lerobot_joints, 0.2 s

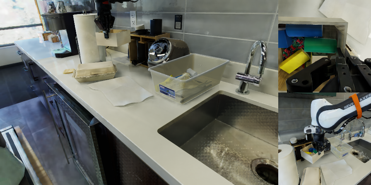R joints 10 22 21 -98 -8 119 -75, 577 310 232, 0 1 -100, -95 -30 -1, 5. Camera 77 -441 370, 60 65 -46, 72 -70 -5
{"j1.pos": 9.7, "j2.pos": 21.9, "j3.pos": 21.0, "j4.pos": -98.1, "j5.pos": -8.4, "j6.pos": 119.0, "j7.pos": -75.3, "grip.pos": 6}

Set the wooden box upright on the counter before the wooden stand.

{"j1.pos": 6.1, "j2.pos": 27.6, "j3.pos": 21.2, "j4.pos": -88.4, "j5.pos": -9.9, "j6.pos": 113.6, "j7.pos": -96.6, "grip.pos": 0}
